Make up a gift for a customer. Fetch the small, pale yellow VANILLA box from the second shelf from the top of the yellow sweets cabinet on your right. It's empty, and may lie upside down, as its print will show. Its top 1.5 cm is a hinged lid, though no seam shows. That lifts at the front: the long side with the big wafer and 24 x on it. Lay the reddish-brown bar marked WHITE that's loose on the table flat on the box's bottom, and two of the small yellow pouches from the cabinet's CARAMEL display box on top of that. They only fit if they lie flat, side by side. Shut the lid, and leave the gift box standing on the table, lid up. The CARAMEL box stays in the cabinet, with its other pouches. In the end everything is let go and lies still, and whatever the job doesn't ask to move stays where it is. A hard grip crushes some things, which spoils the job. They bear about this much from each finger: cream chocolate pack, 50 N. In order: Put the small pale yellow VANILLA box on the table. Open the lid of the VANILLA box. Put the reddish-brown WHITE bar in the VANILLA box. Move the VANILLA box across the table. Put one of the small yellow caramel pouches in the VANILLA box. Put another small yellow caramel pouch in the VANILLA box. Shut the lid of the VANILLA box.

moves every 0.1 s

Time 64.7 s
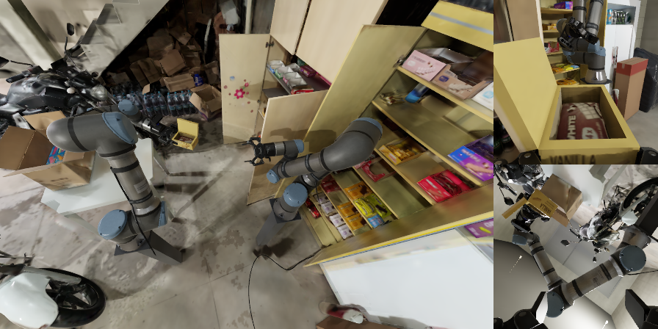C552 R509670397402512485519559422087 L420694437593527474472501404079

R502501498
hold
hold
R502500503501501500500
R508499511503504500500
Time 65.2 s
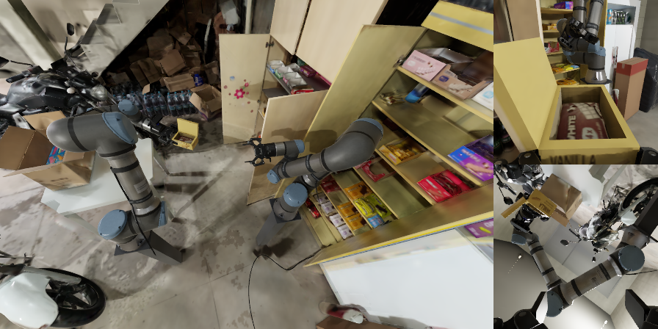C552 R510671397402513485519559422087 L420694437593527474472501404079

R517496524507509499500
R530493538511514499500
R544491551516520498500
R559488560520525497500
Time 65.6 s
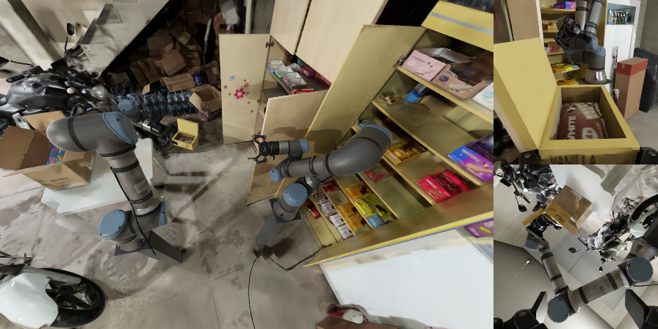C552 R516670405401514497512566425087 L420694437593527474472501404079

R574486565523529495500
R588485564526533492500
R600484560527535489500
R609484551527536486500
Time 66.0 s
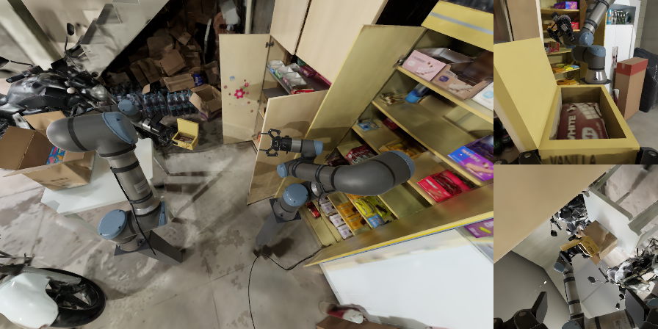C552 R536666420405518526498579439087 L420694437593527474472501404079

R614485540526537484500
R614486527525536482500
R611488515522535481500
R603489504520533480500
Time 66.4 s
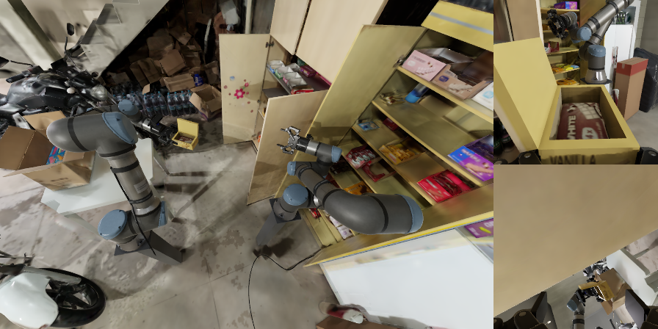C552 R563663428420521556495591458087 L420694437593527474472501404079

R592491495516530481500
R578492490513526483500
R562494488510521485500
R544495490507515489500
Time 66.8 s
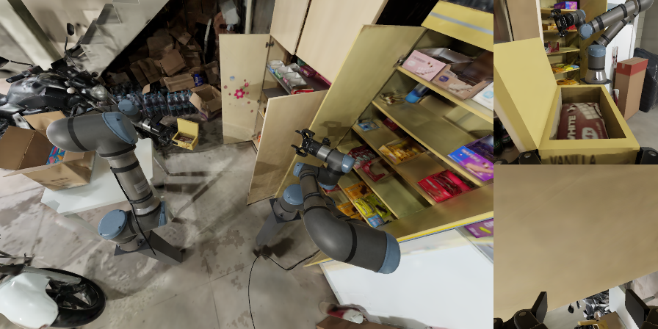C552 R583662427438524575500595470087 L420694437593527474472501404079

R528496493505510493500
R516497496503506496500
R508498498502503498500
R504499499
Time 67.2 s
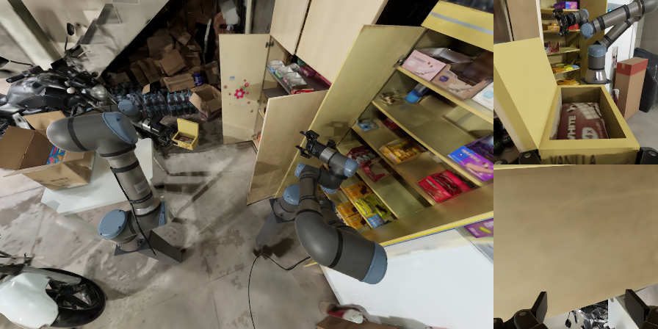C552 R588661425444524580503596473087 L420694437593527474472501404079

R502499500
hold
R504500502500501499500
R513504507501504496500
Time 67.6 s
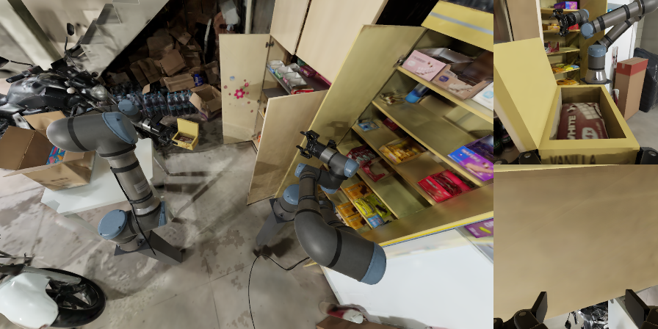C552 R588661425445524580503596473087 L420694437593527474472501404079

R528508515501509491500
R549514524502515485500
R570520530502521479500
R593526532501527473500
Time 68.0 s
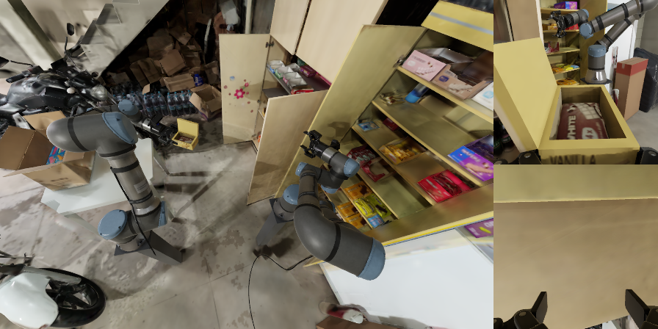C552 R599664430457528586511596474087 L420694437593527474472501404079

R614532529499532467500
R633536521496535462500
R607529512496528469500
R618531501492529466500
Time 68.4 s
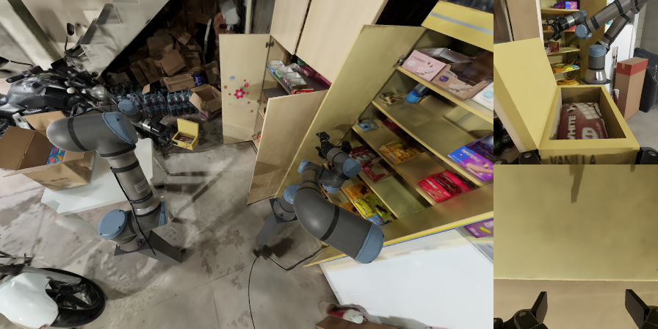C552 R626672436490537592529590467087 L420694437593527474472501404079

R628533487488531464500
R603526486489525471500
R616529473485528468500
R624531457480530466500
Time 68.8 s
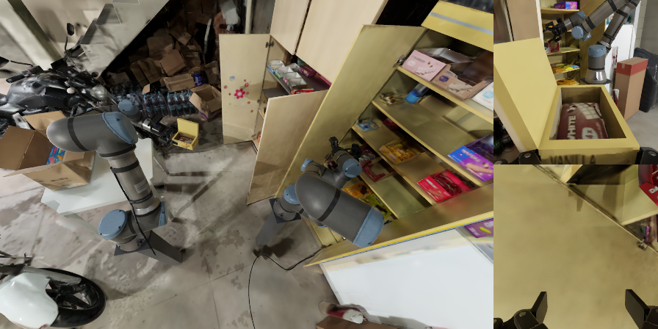C552 R654679433522544587542576451087 L420694437593527474472501404079

R599524462483524473500
R607526446478526471500
R608526431474527471500
R585521442478522477500
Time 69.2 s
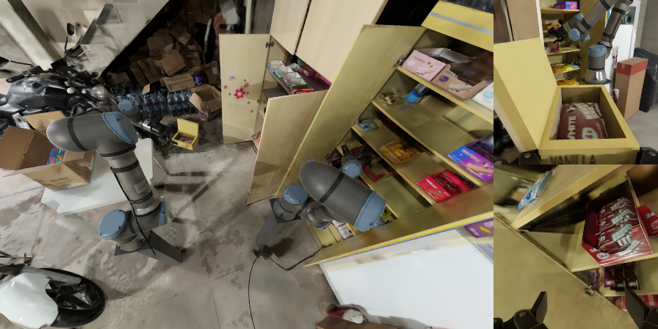C552 R680686421552549570545555429087 L420694437593527474472501404079

R586521429475524477500
R582521420472524478500
R579520410469525479500
R572518406468525481500
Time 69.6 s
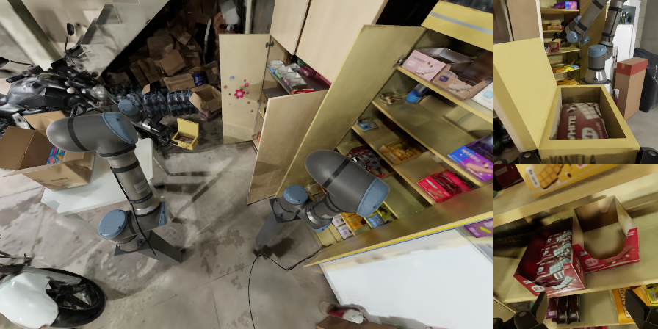C552 R700691402573550546537529412087 L420694437593527474472501404079

R560515411470523485500
R546512423475519488500
R532508442481514492500
R520505463488509495500
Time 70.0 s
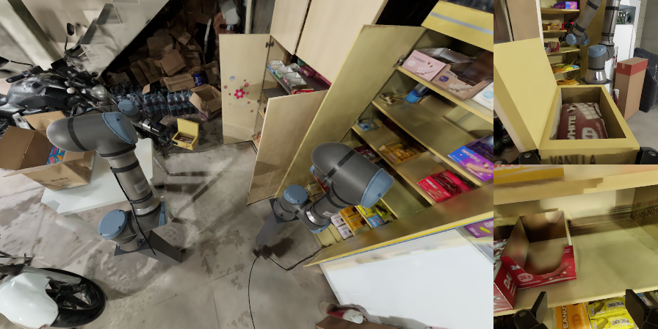C552 R712695383584549522523505403087 L420694437593527474472501404079

R511502479493505497500
R506501490496503499500
R503500496
R502499499
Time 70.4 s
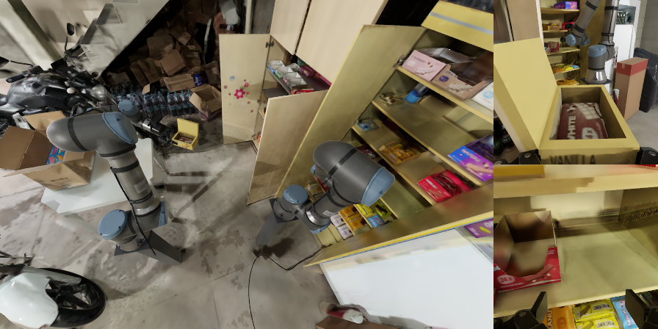C552 R714695379586548517520500402087 L420694437593527474472501404079

hold
hold
hold
hold
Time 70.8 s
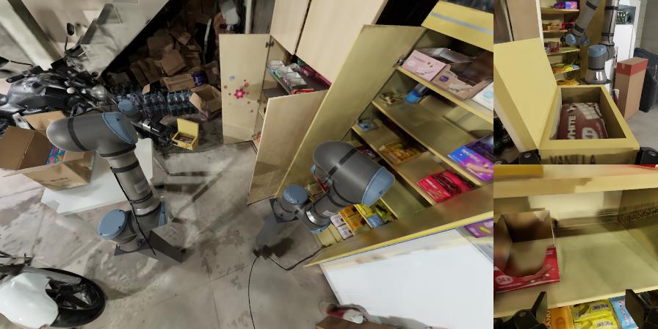C552 R714695379586549516519499402087 L420694437593527474472501404079

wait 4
R500497502
R502488510501498500500
R504474522500496500500
R505456535500495499500
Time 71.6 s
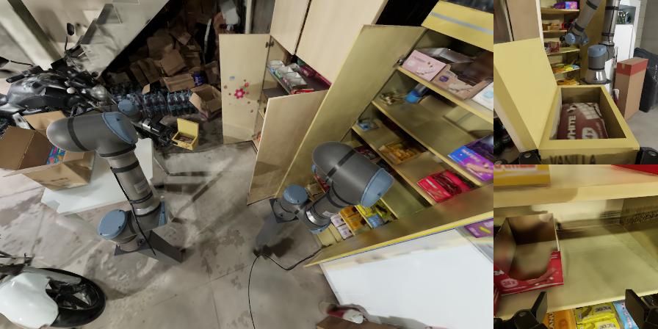C552 R715692381586549518521500402087 L420694437593527474472501404079

R503438545500493499500
R498421551500492499500
R491408552500491499500
R483400548500491499500
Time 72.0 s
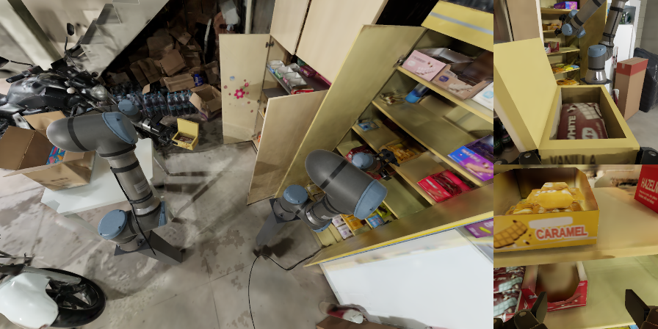C552 R715675393585548524527500404087 L420694437593527474472501404079

R476399540500491499500
R471404531500491499500
R471417521500492499500
R476437512500494500500
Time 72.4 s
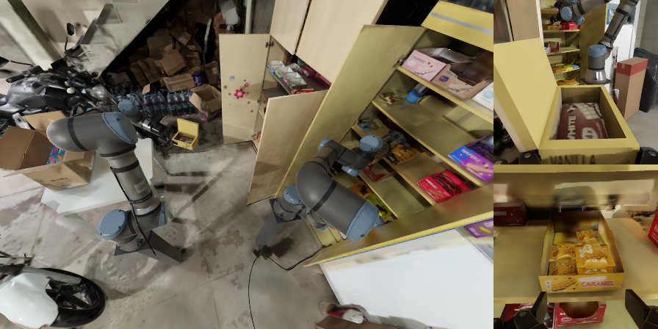C552 R709652402583547530534500406087 L420694437593527474472501404079

R483459506500496500500
R490476503
R495488501
R498494500
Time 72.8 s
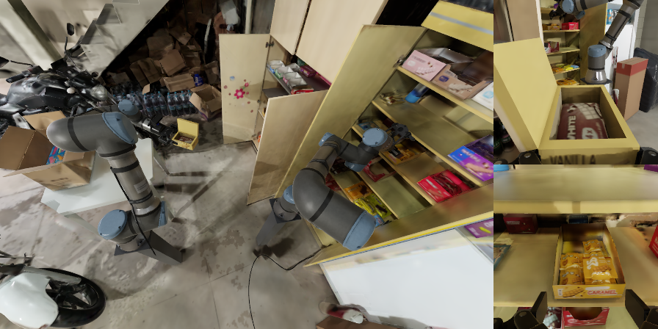C552 R706645403582547532536500407087 L420694437593527474472501404079

R499497500
hold
hold
hold
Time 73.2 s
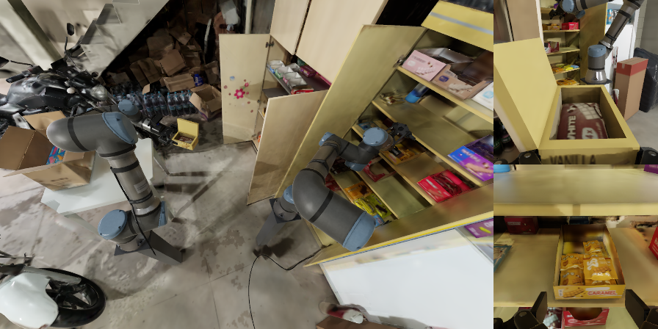C552 R705644403582547532537500407087 L420694437593527474472501404079

hold
hold
R505502499500501500462
R509503498500501500462
R513503497500501500462
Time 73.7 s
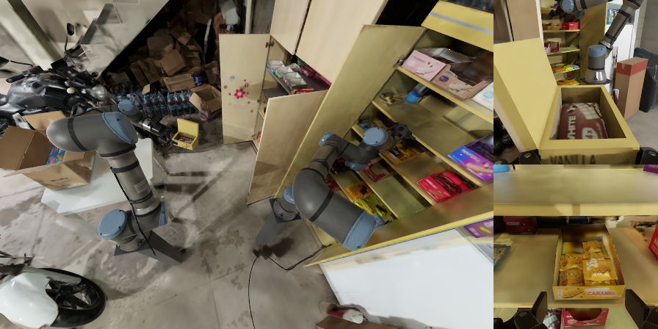C552 R706644403582547532536500407080 L420694437593527474472501404079

R516504497
R518504497500501500476
R519504497500501500490
R519504496
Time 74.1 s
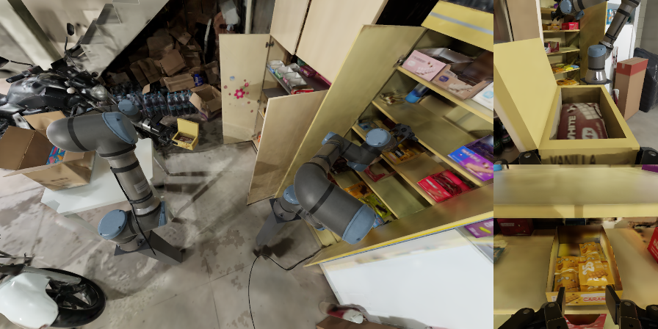C552 R710645402582547531535500406049 L420694437593527474472501404079

R519504496
R519504496
R519504496500500501500
R519504496
